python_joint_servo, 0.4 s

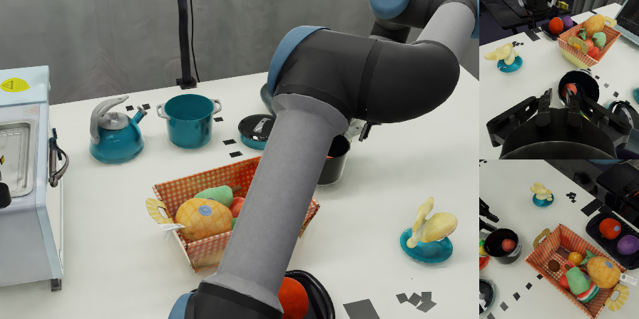R joints -222 -32 40 -58 -85 -183, 602 -331 117, -43 49 -76, 67 74 10, 32. Camera -411 234 915, 76 -24 -61, -30 -95 0
arm.servo_j([-3.869, -0.550, 0.690, -1.013, -1.492, -3.198])
arm.gripper.move(0.032)

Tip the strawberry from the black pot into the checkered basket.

arm.servo_j([-3.867, -0.540, 0.682, -1.007, -1.488, -3.206])
